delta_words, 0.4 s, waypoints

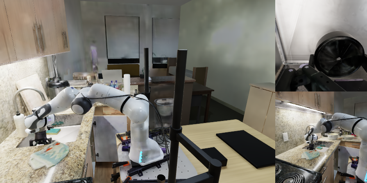R -720 772 976, 0 98 -18, 98 3 19, 81. Camera 673, 0 29 96, 100 0 0

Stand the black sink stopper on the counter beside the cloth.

R right 14 up 144 near 5 cw 9 tipright 2 close 40
